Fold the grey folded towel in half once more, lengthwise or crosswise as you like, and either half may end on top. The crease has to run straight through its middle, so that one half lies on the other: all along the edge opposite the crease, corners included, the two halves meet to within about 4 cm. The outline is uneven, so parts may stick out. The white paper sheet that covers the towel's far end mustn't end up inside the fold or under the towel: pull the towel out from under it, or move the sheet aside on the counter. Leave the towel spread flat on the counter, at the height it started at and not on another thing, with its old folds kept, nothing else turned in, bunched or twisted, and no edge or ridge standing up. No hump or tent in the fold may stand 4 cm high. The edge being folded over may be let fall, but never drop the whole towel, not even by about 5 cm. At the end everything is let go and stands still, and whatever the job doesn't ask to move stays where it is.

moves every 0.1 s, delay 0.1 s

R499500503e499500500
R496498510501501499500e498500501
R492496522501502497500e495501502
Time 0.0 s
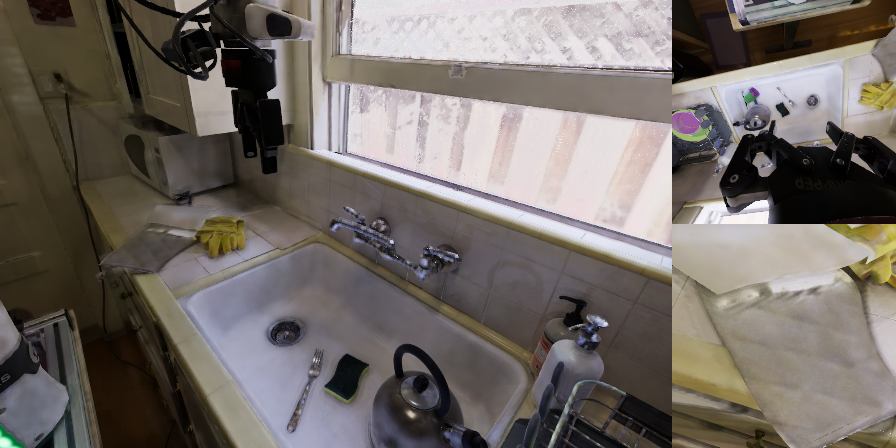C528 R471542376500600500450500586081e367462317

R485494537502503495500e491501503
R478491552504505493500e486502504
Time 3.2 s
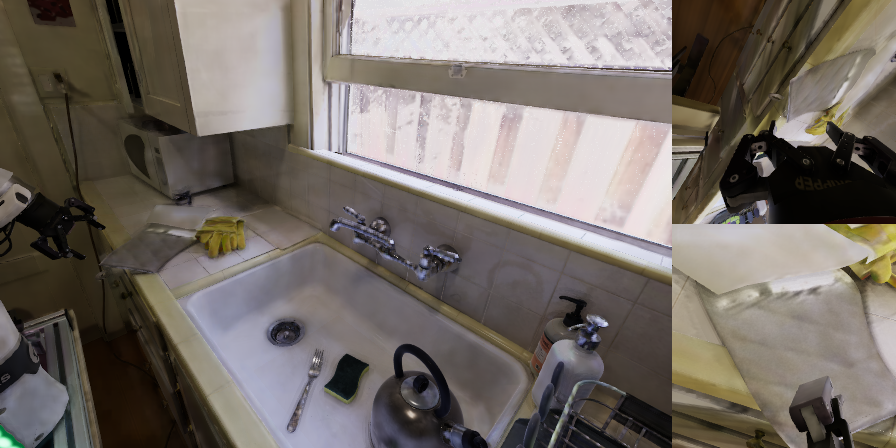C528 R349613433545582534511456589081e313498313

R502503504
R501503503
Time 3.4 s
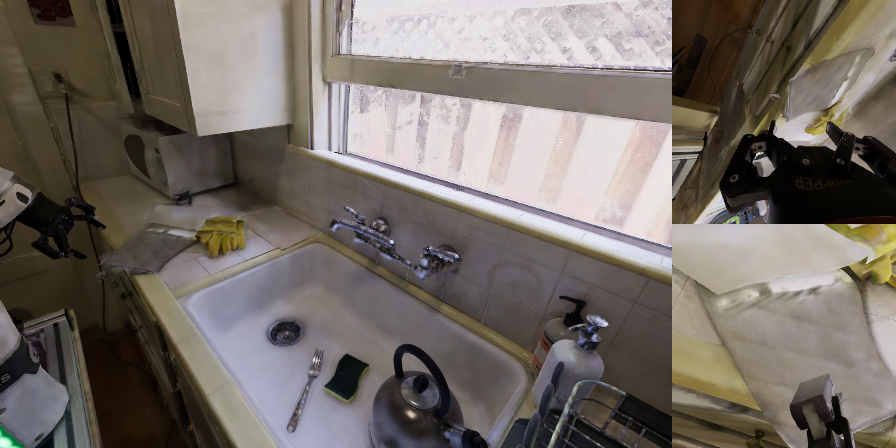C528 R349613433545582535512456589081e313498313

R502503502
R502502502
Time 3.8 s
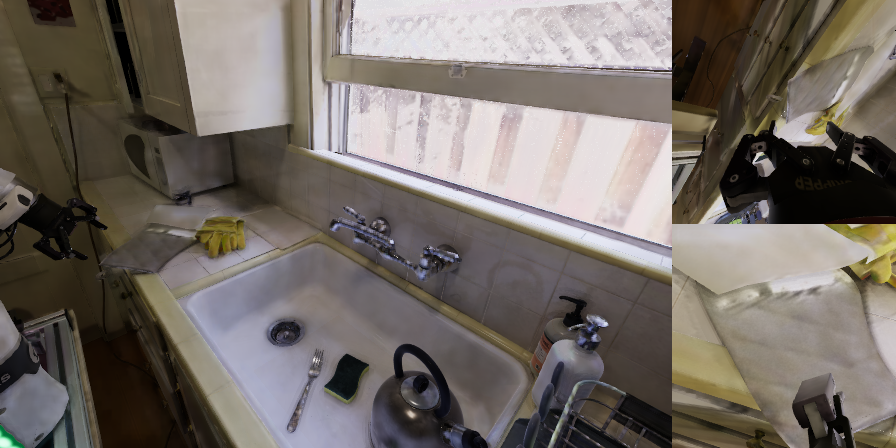C528 R350613434545582535513455588081e313498314

hold
hold
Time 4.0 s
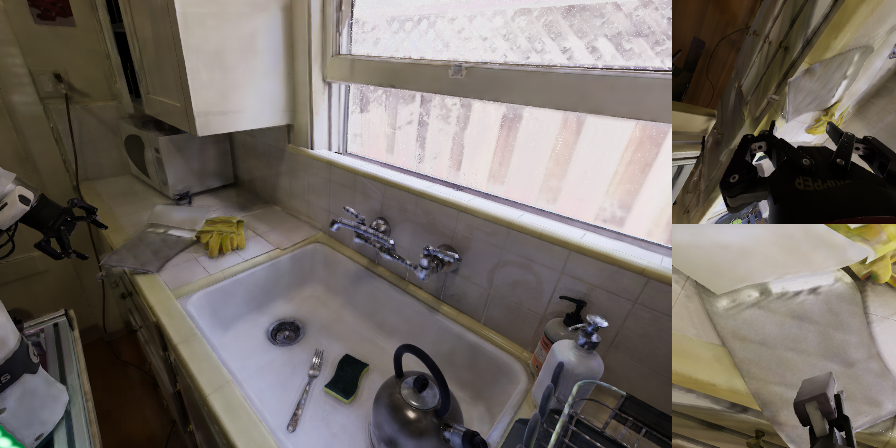C528 R350613434545582536514454588081e313498314

hold
R505505504503500498487
R512511508506500497487
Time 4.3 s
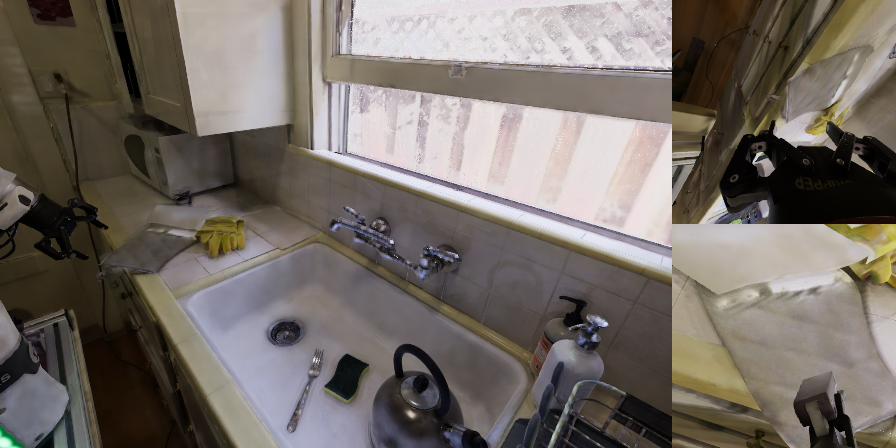C528 R350614434545582536513454588080e312498314

R521520512510500493468
R528525515513501491477
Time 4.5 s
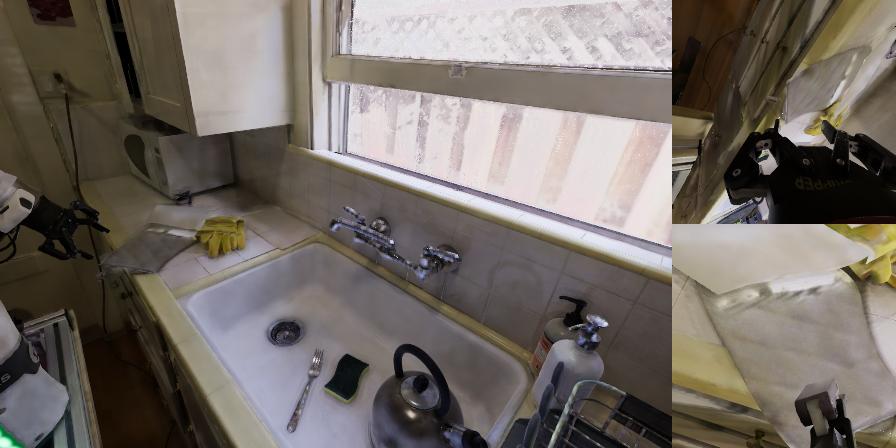C528 R351615435545580538513451586069e311500315

R523519513510501492478
R520520512510500491476
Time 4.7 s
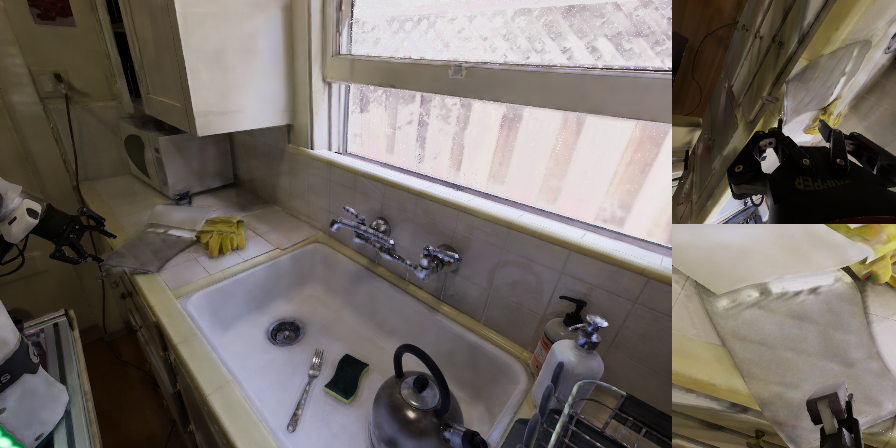C528 R354619436548577542512446583055e308505317

R513519512510500493485
R508520512510500494492
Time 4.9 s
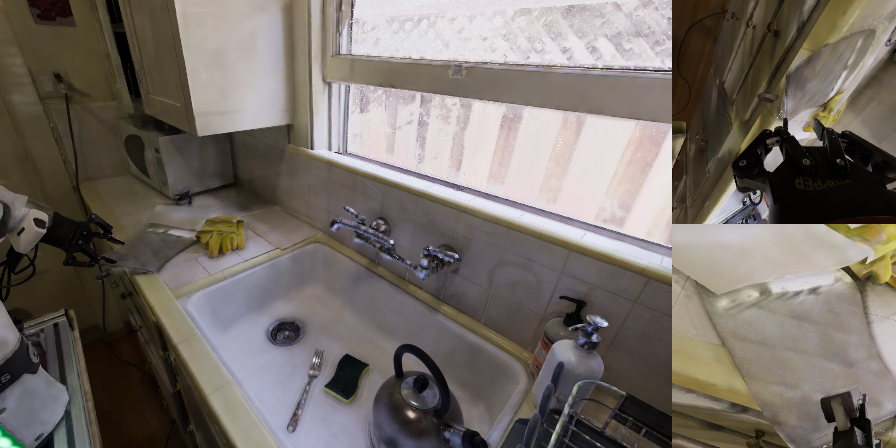C528 R358622437552572546510442581039e306511318

R505514511507500496500
R503512510505500497500
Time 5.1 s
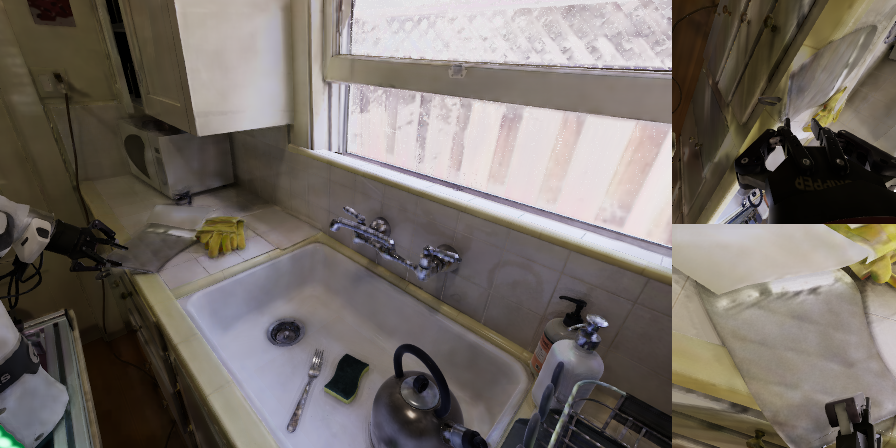C528 R360625438554569549508438578035e304516318

R501511510503499499500
R498509508
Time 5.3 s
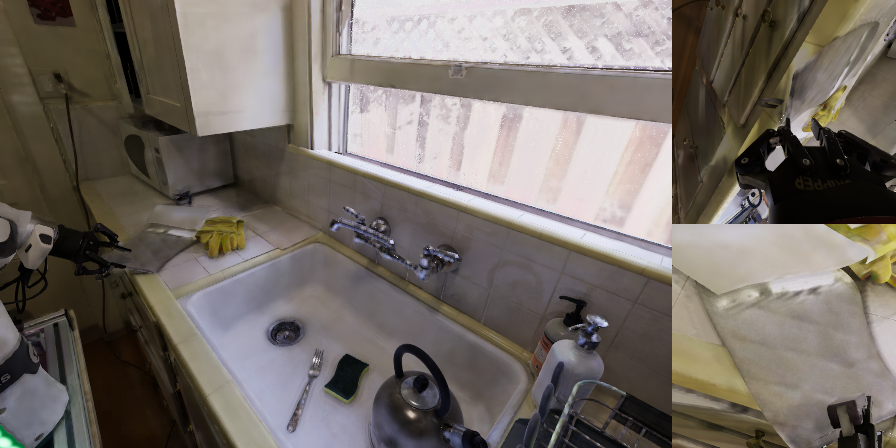C528 R361627438555567550507436577035e302521318

R497508507
R496507506
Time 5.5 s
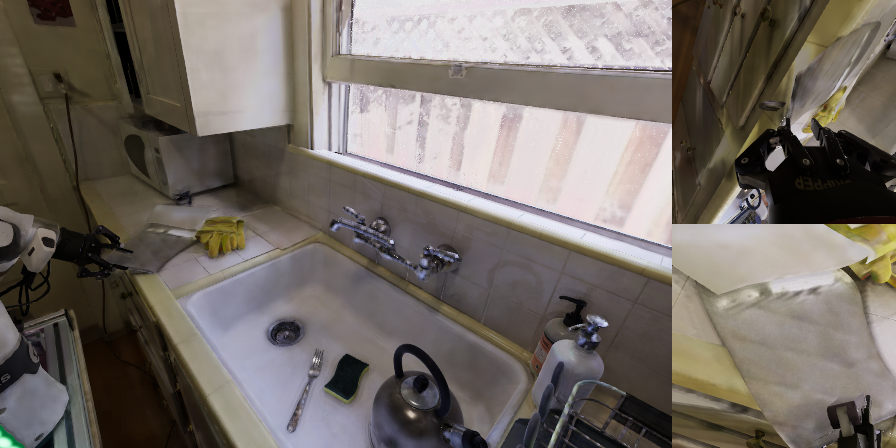C528 R361629439555566551506436576035e302522319

R495506505
R495506504
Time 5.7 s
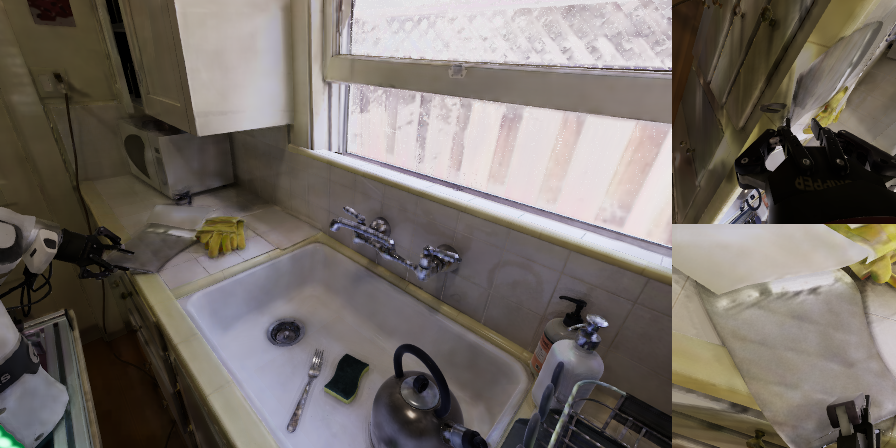C528 R361630439555566551506436576035e301523320

R496506504500500500488
R496506504500500500488
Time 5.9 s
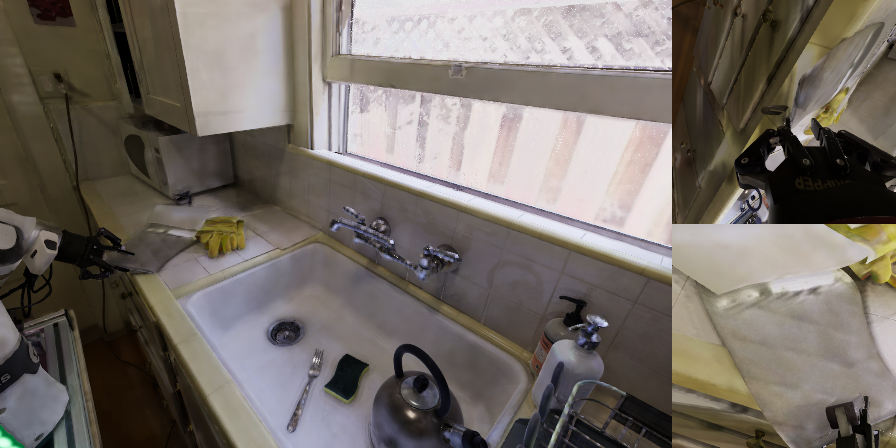C528 R361631439555566551507436576034e301523320

R496507504500500500468
R496507504500500501476
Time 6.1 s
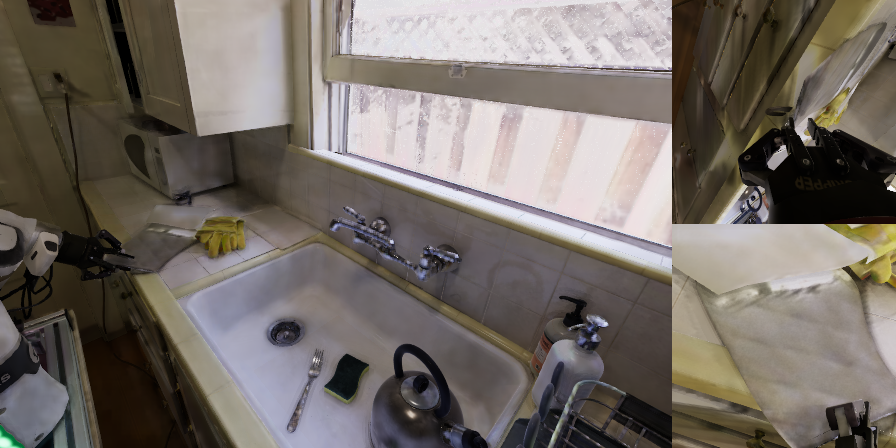C528 R361631439555566551506436576023e301524320

R497506504500500501477
R496503504500500501486
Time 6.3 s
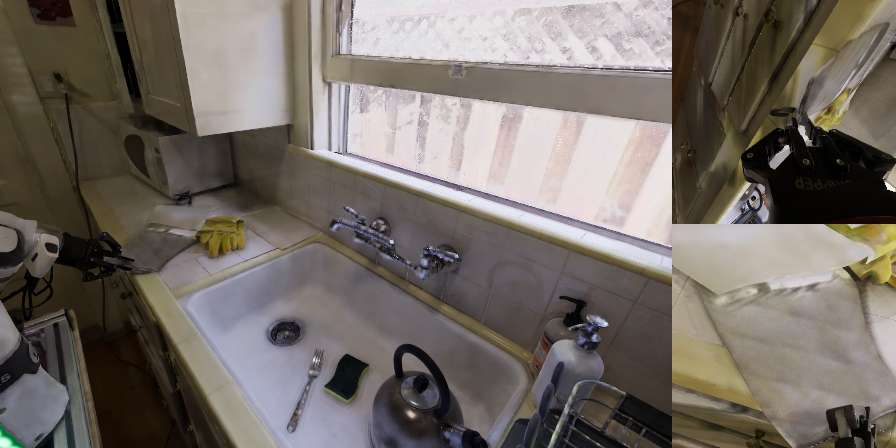C528 R361633439555566551506436577011e301525320

R496501505500500501491
R496500504501500501491
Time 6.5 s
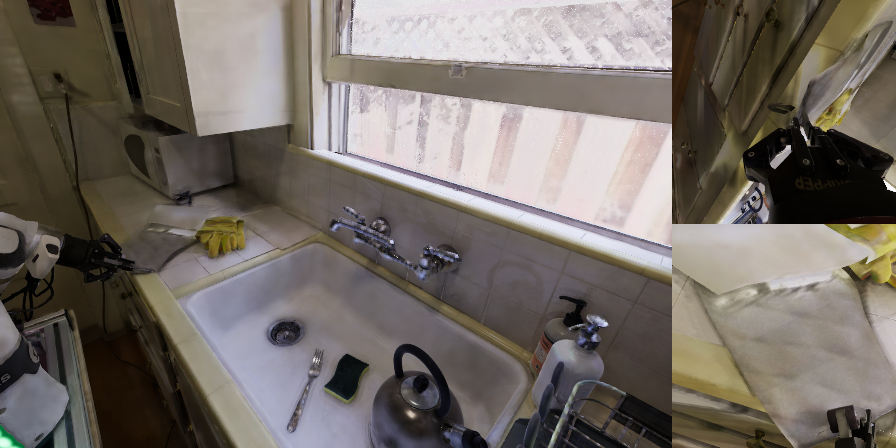C528 R361633439555566550507436577009e301525321

R496499504501500501491
R496499504
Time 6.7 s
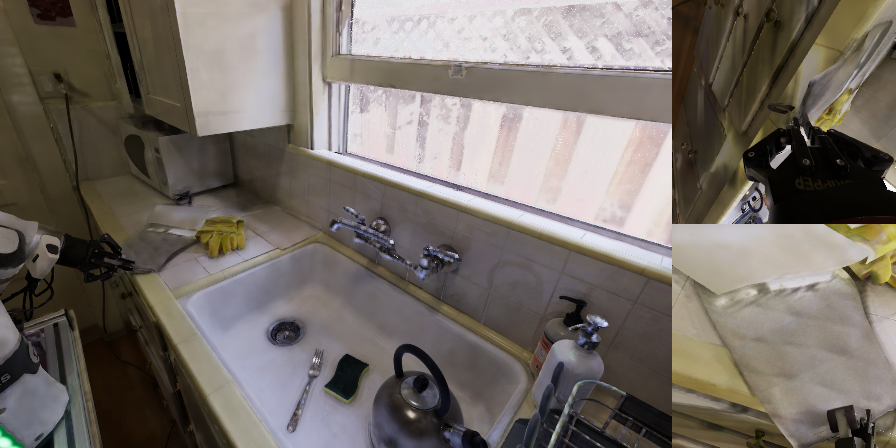C528 R361633439555566550507436577009e301525321

R496499504
R497499503
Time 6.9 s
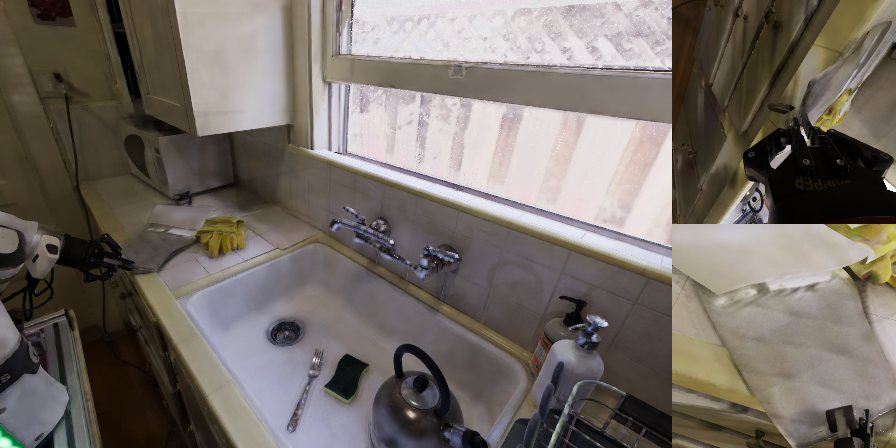C528 R361633439555566551507436576009e301525321

R498499503
R499499502
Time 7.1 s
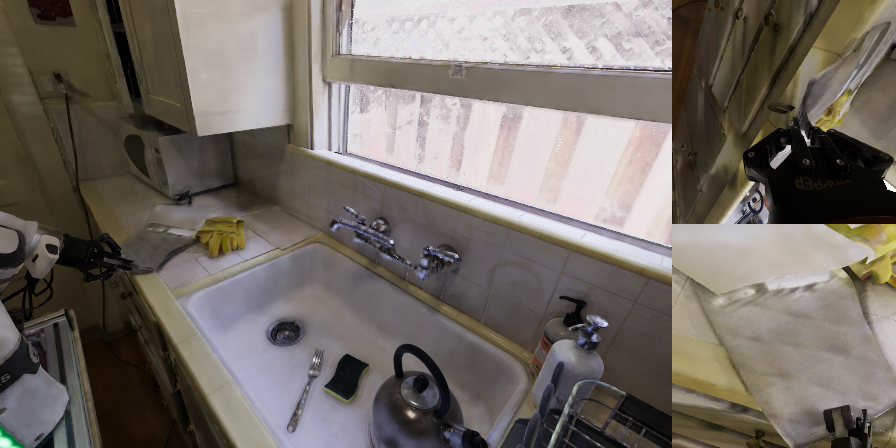C528 R360633440555566551507436576009e301525321

hold
hold
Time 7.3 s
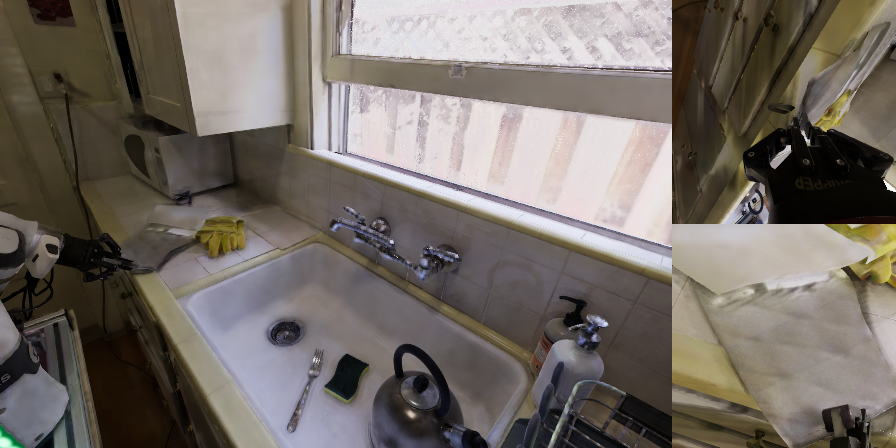C528 R360633440555566551507435576009e301525321

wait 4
R500496493496500500491
R500494485492500500491
R501489474484499501491
R501486462477499501491
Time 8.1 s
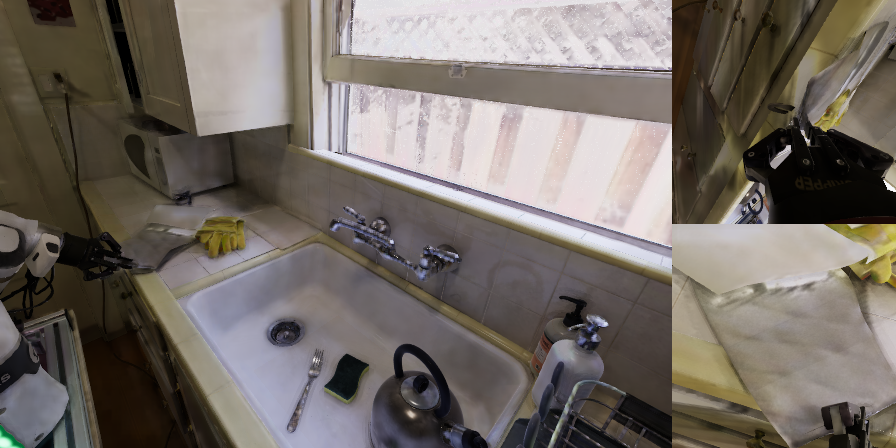C528 R360633440555567551507436576009e301524321

R505482454471498502491
R507482449468496504491
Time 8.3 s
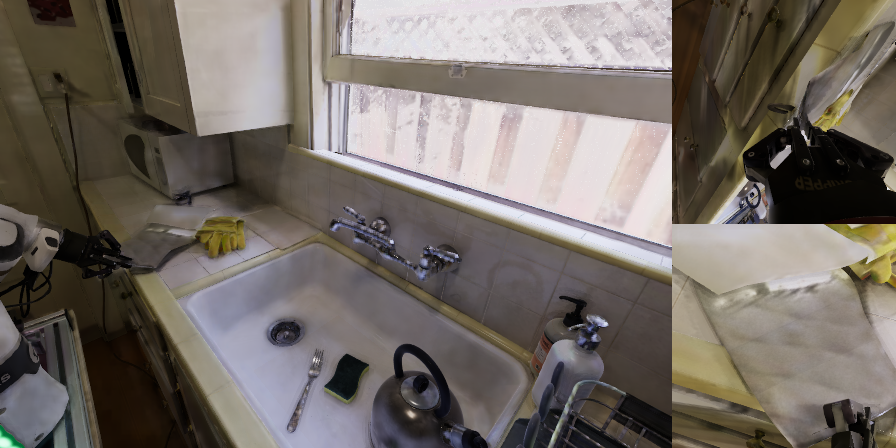C528 R361630438556569546506442581009e302520321

R513483450468493504491
R519485451468491504491
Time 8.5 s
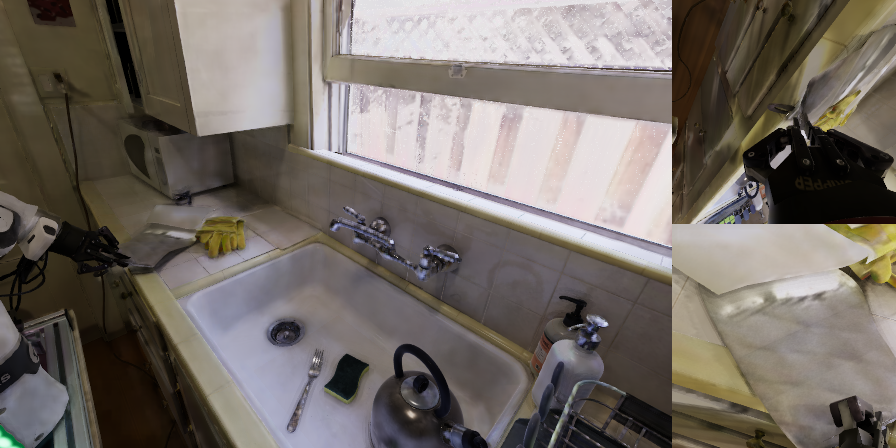C528 R362627435555574538505451587009e305512322

R523487455468488503491
R526489458469487503491
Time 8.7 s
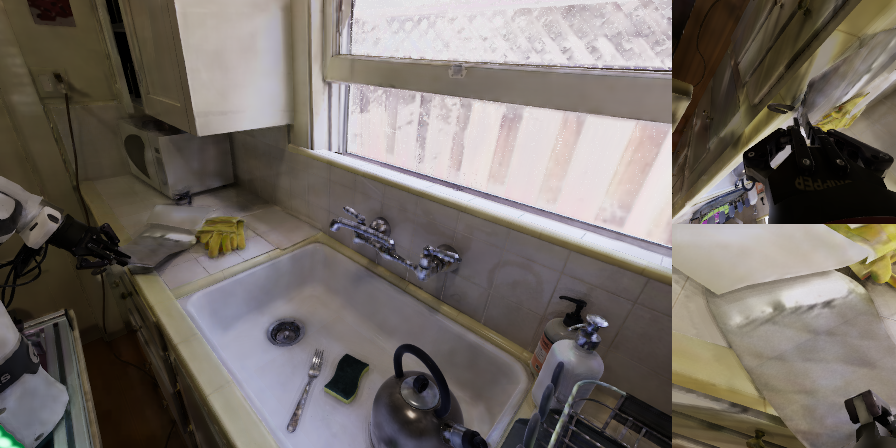C528 R366624431554578531501462593009e309503324

R527490462470485502491
R528491466471484502491
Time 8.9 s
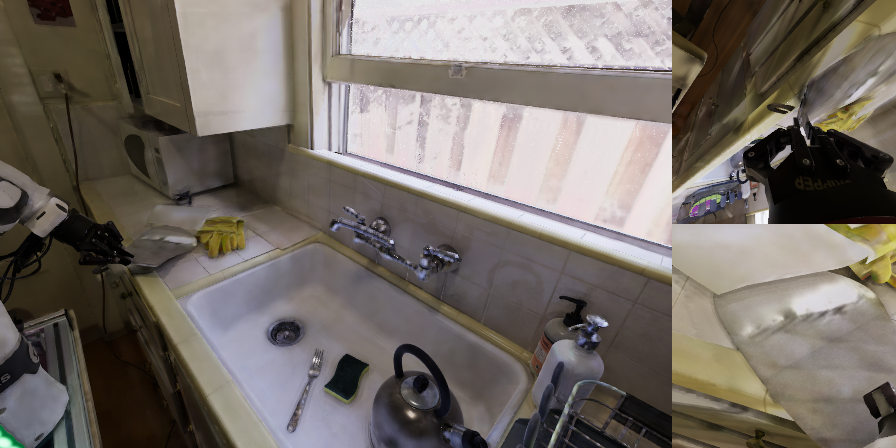C528 R370621428553581525495474596008e313496326

R529491470472482501491
R530492474473482500491
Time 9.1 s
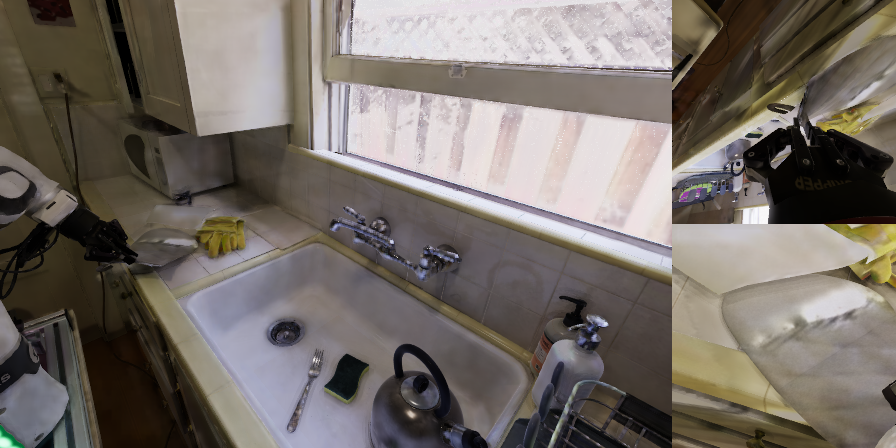C528 R375618425552583520488484598008e317490328

R530492477474481499491
R531492479475481498491
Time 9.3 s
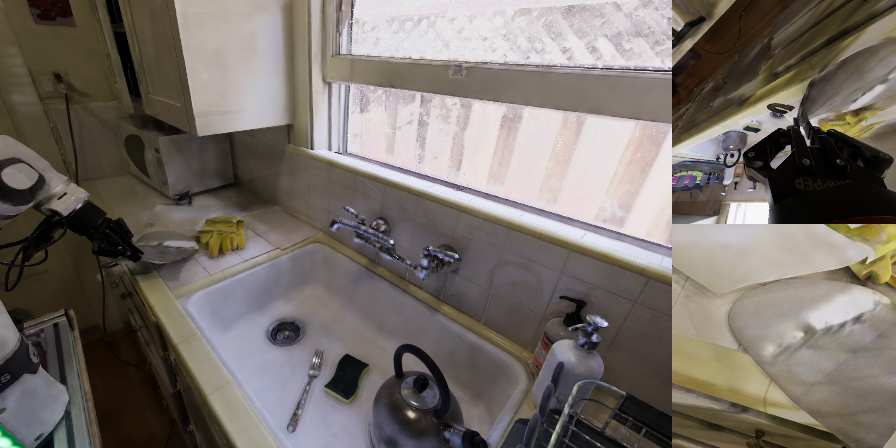C528 R380615424552584516479495598008e320487330

R531492482475481497491
R531491483476481496491
